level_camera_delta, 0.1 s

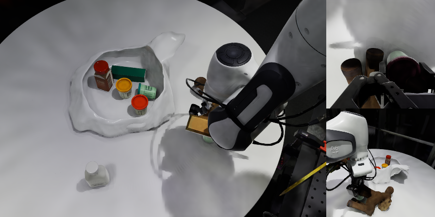R 136 876 430, -1 100 -1, -95 -1 32, 51. Camera 929, 0 87 50, 100 0 0

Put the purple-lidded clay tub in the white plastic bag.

R502504494501500499459
